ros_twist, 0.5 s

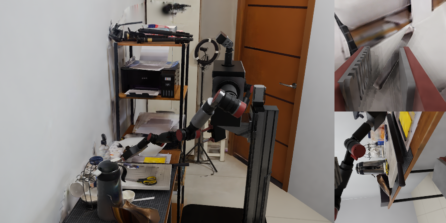R 115 -196 120, 80 57 -17, -14 -10 -98, 70. L 600 -11 17, 62 -35 -70, -49 -87 0, 22. Camera 84 1768 1005, 13 -93 -34, -99 -14 0

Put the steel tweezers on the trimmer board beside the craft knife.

right_twist: {linear: {x: 0.000, y: 0.000, z: 0.000}, angular: {x: 0.00, y: 0.00, z: 0.00}}
right_gripper: {position: 0.070}
left_twist: {linear: {x: -0.034, y: -0.031, z: -0.003}, angular: {x: 0.01, y: 0.02, z: 0.00}}
left_gripper: {position: 0.021}
